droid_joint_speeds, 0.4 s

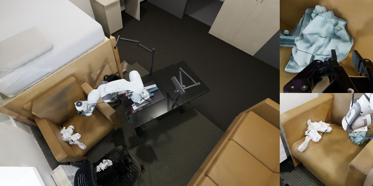R joints -10 87 -12 -63 3 165 22, 706 -256 51, 23 -24 -95, 57 82 -7, 34. Camera 300 683 1691, -22 -45 -86, -90 44 0

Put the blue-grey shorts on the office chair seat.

[-0.01, 0.07, 0.00, 0.09, -0.01, -0.02, 0.02, 0.62]
